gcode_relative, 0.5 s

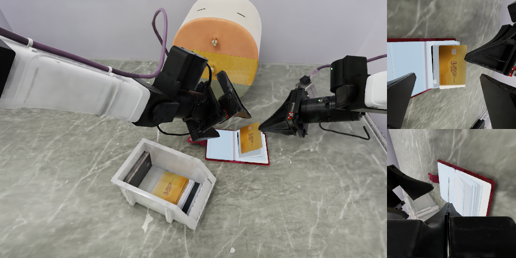R 391 -203 62, 40 74 -54, -7 -57 -82, 0. L 380 -113 82, 50 -66 -56, -4 -66 75, 91. Camera -14 -20 501, 66 -1 -75, 1 -100 3

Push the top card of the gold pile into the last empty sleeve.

T1 G91 G1 X2.9 Y8.1 Z-6.3 A0.0 B0.0 C0.0 S0.0
T2 G91 G1 X0.2 Y1.3 Z-13.0 A1.0 B1.1 C0.1 S91.7
